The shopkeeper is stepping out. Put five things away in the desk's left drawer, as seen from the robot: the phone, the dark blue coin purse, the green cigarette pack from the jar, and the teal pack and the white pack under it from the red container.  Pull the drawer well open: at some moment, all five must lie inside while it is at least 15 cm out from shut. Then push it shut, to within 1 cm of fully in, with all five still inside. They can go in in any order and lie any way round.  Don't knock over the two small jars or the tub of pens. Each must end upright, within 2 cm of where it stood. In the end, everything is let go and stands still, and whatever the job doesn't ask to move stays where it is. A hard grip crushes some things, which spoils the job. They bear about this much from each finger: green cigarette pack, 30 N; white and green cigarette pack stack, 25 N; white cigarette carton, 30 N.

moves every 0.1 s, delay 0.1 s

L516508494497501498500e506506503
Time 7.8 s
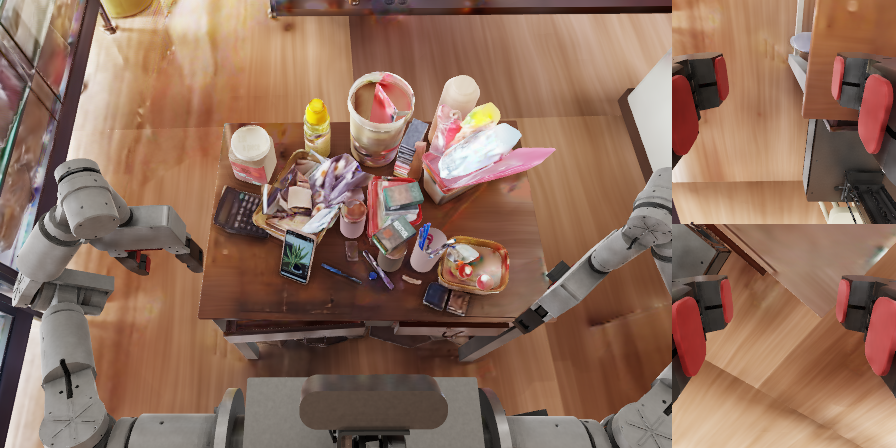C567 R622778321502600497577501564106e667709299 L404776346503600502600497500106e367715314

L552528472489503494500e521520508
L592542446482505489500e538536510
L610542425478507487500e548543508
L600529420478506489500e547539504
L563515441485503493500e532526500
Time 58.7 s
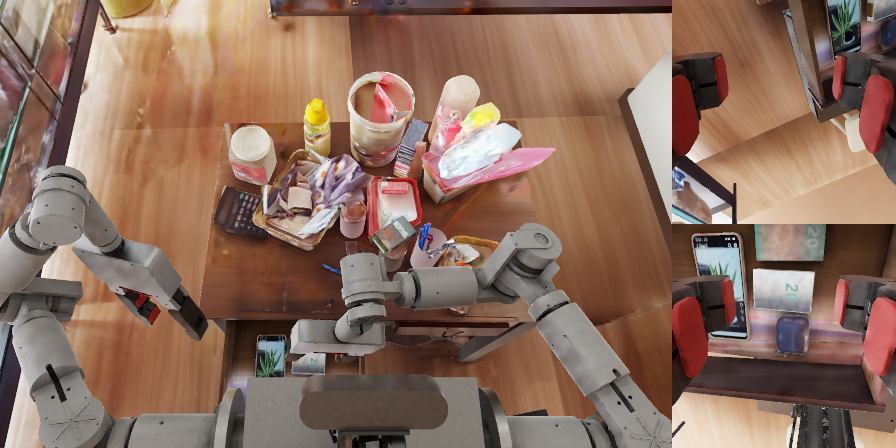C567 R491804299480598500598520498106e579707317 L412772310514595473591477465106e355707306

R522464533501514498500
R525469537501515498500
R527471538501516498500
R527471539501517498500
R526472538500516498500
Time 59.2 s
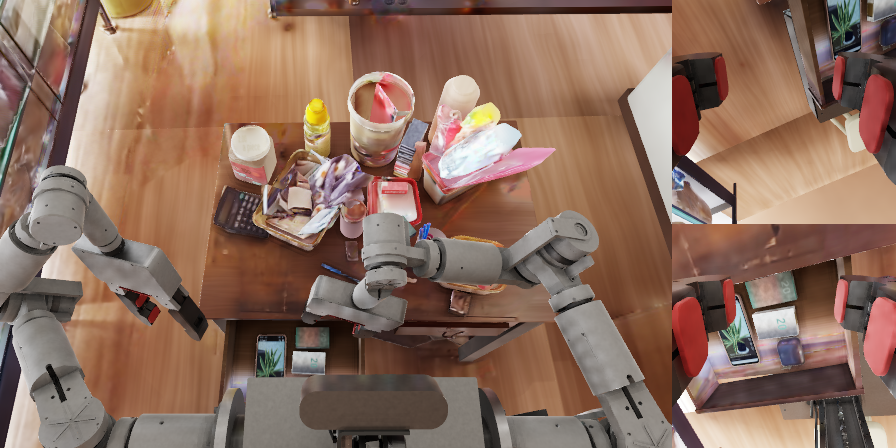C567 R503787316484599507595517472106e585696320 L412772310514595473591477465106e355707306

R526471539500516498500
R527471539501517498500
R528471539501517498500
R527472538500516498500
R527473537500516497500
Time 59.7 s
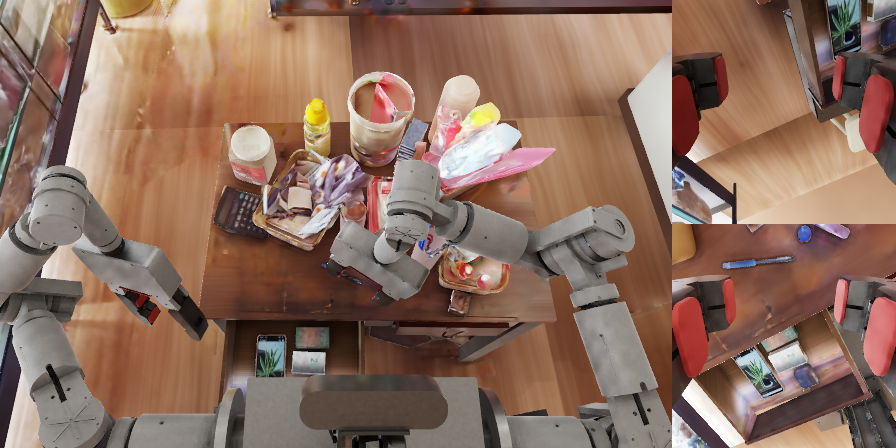C567 R516771336491599511582514445106e591685320 L412772310514595473591477465106e355707306

R528472538501516497500
R528472537501516498500e501476494
R528473536500516498500
R526472535500516498500
R517485520500509498500
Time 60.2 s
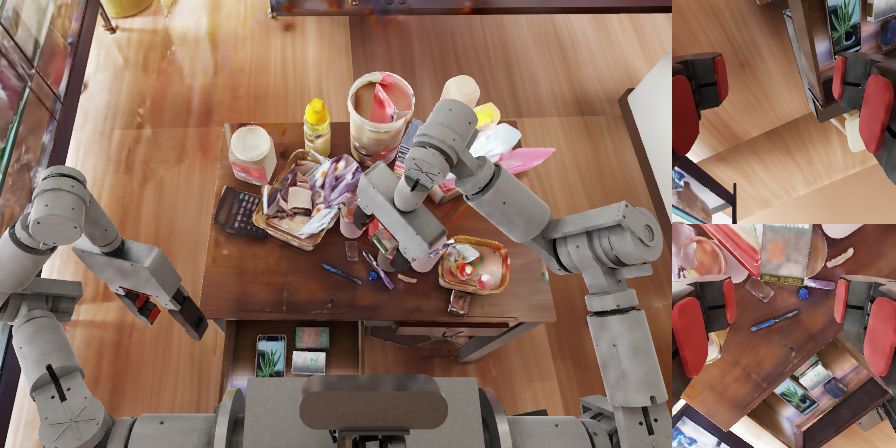C567 R529755355497599514563512423106e591673317 L412772310514595473591477465106e355707306

R506498504
R502503498
R503502498
R503502498
R503502498
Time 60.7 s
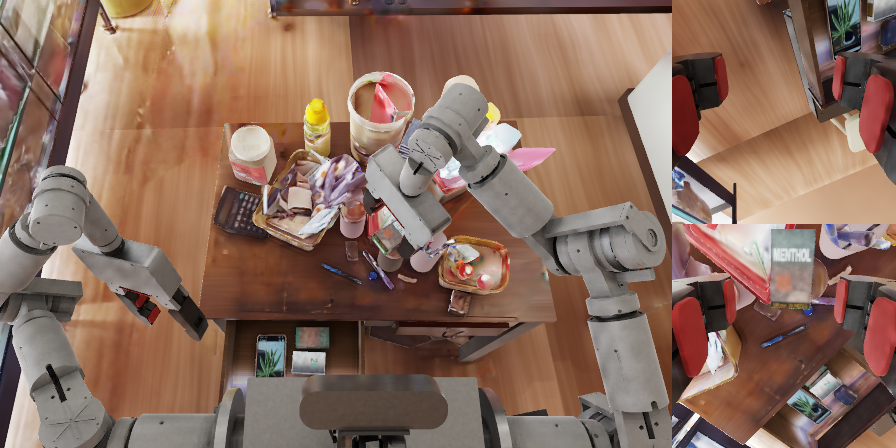C567 R533752360500599516559513420106e589670316 L412772310514595473591477465106e355707306

R502502499
hold
hold
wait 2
R500518506497501500500e496509502
R504554516492502500500e493527507
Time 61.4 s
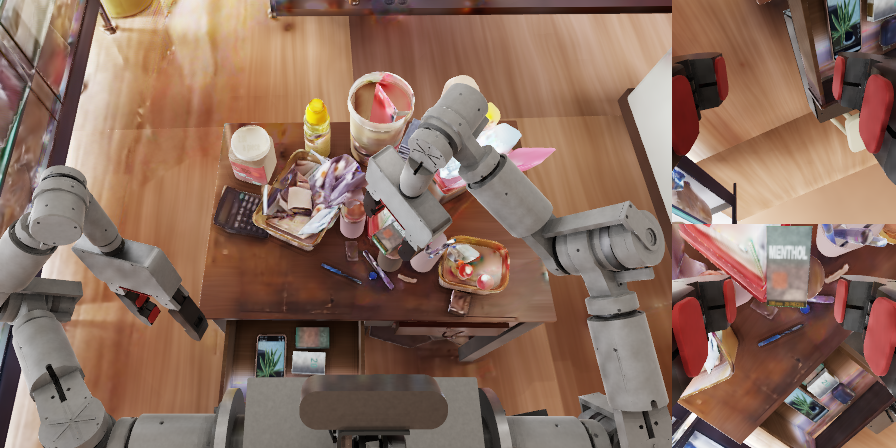C567 R533753359500599514559512420106e590670316 L412772310514595473591477465106e355707306

R508563516492502500500e494531508
R505533507496501500500e499516504
R501509500
hold
hold
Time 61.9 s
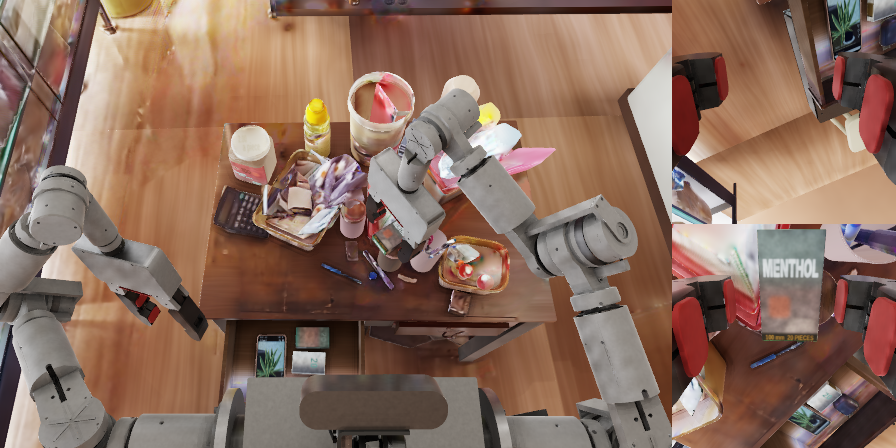C567 R535772364501600505557504418106e587680318 L412772310514595473591477465106e355707306

hold
R500500500500500500460
R500500500500500500460
R499499500500500500460
R500499500500500500460
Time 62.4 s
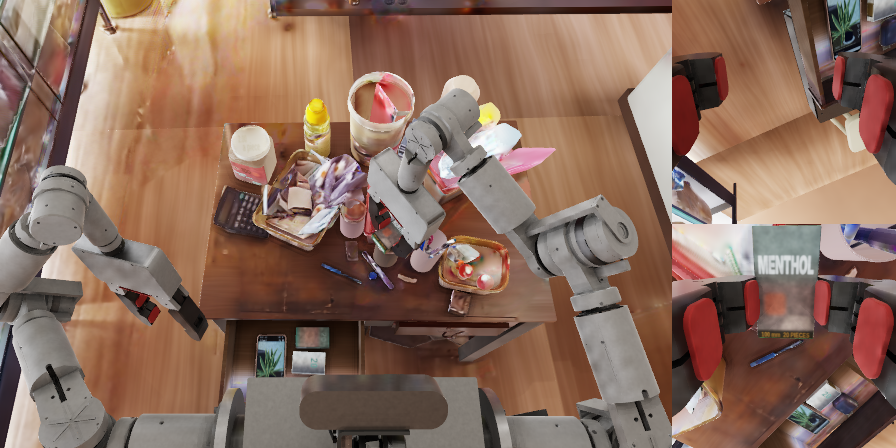C567 R535772364500600505557504418054e587680318 L412772310514595473591477465106e355707306

R500499500500500500460
R500500500500500500482
R500500500500500500492
R500500499500500500491
R500500499500500500491
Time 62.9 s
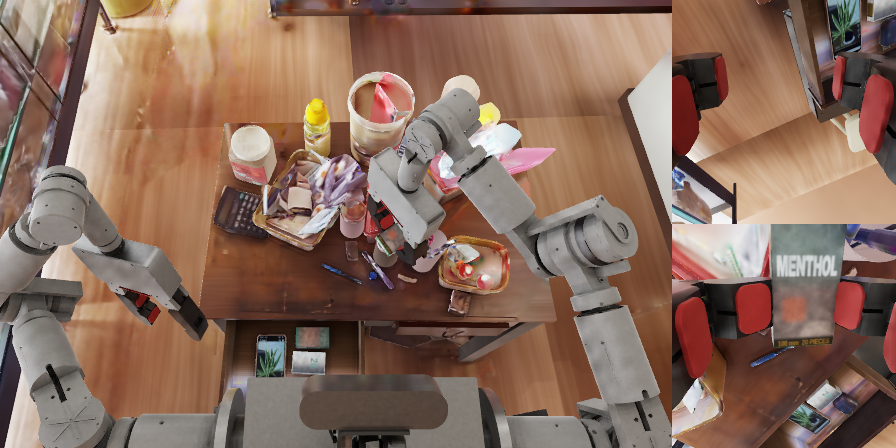C567 R535772364500600505557504418019e587679318 L412772310514595473591477465106e355707306

R497482500503500500491
R495463500506500500491
R492461494507497500491
R491465487507493499491
R490472480506490498491
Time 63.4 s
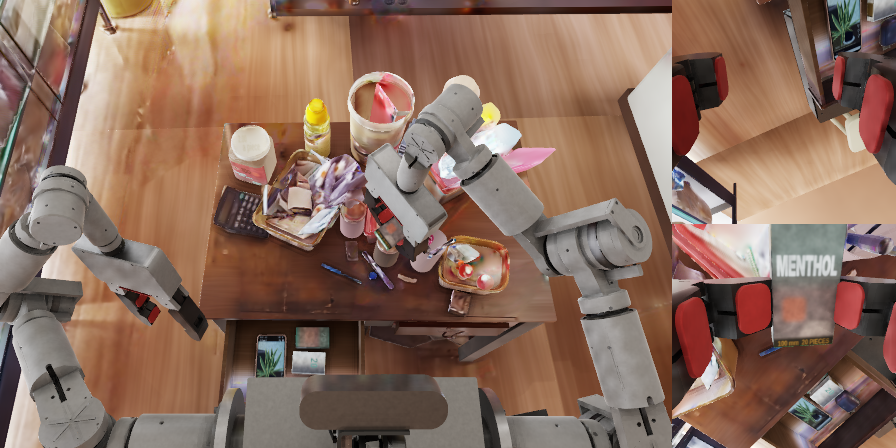C567 R533759362501599513560510421019e588673316 L412772310514595473591477465106e355707306

R490478476506488498491
R490480476506487498491
R490480475506486497491
R494488485504492498491
R499498496
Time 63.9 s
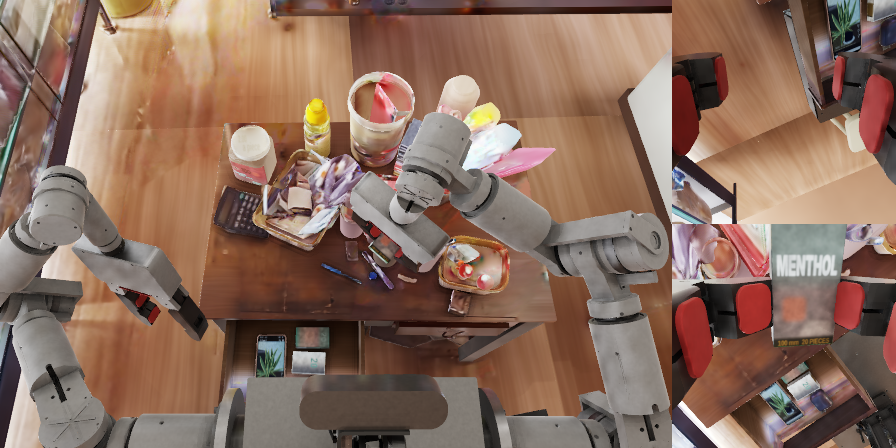C567 R528748351501597523575515436019e589668315 L412772310514595473591477465106e355707306

hold
hold
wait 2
R492513497499496500491e498508503
R471548484498485500491e492528508
R447585457496472500491e486550511
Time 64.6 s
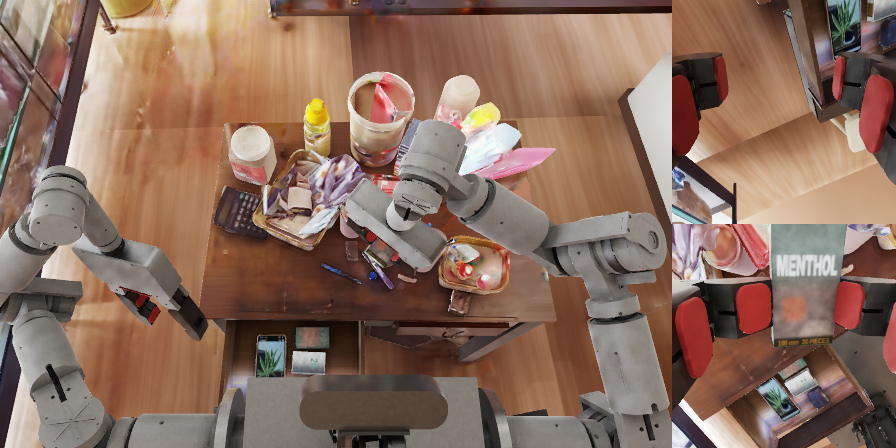C567 R524752349499597524580515442019e587671315 L412772310514595473591477465106e355707306

R431605420492463503491e480565508
R430598391489461507491e481567503
R442574383489465508491e483558497
R466542415492478506491e489537495
R487515464496492503491e496515498
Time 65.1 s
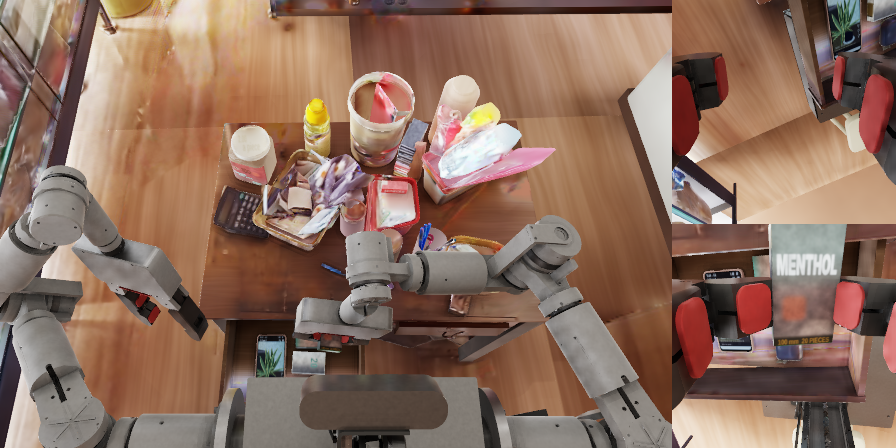C567 R494796303481598503598519496019e580699318 L412772310514595473591477465106e355707306

R497502494
hold
hold
hold
R498516503501500500491e501508500
R492549508503501501491e501526498
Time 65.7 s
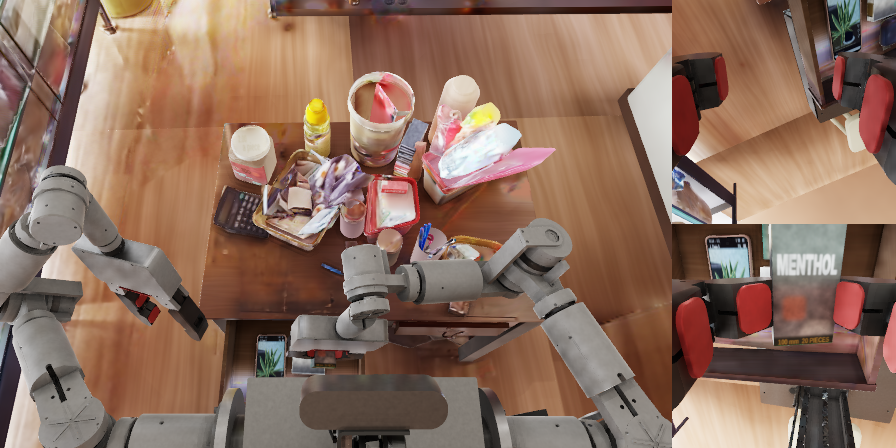C567 R491798298479598500598521499019e579702317 L412772310514595473591477465106e355707306

R489571509504500502491e502538495
R492560504503499502491e502532495
R496525501e501513497
R500505500
hold
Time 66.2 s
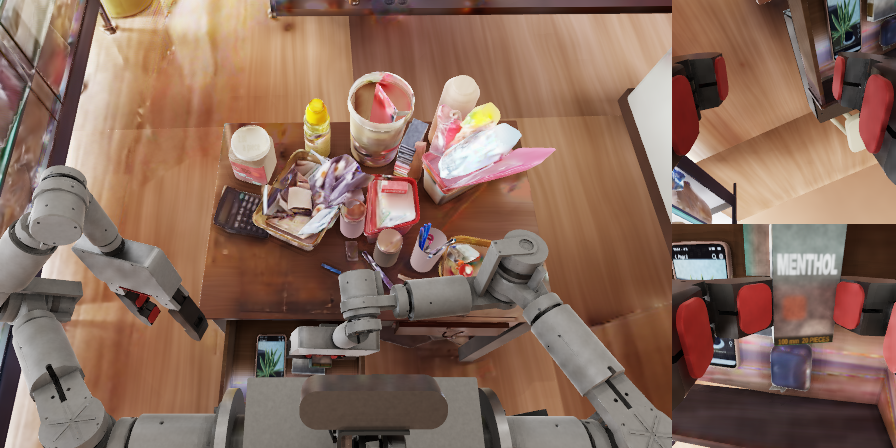C567 R488822302478597505597522500019e579715315 L412772310514595473591477465106e355707306

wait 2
R500500500500500500540
R499500500500500500540
R500500500500500500540
R500499500500500500540
R500499500500500500540
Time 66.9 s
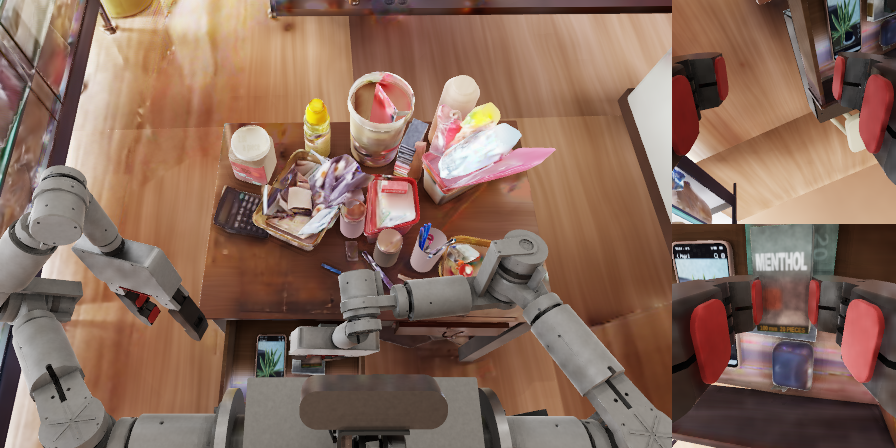C567 R488822301477597505597523500076e579714315 L412772310514595473591477465106e355707306

R500500500500500500519e500509497
R499476497500500500460e498498499
R499453493499500500460
R491452483494501503460
R483458473490502506460
